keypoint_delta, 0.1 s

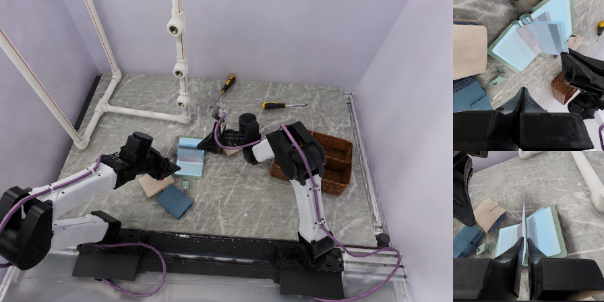R -76 832 532, -99 11 12, 15 28 95, 6. L -153 822 437, 40 76 52, 46 -65 60, 0. Camera 910, 2 85 52, 100 -2 0

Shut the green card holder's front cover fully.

R500502501502501502500499494 L500500500500500500500500500
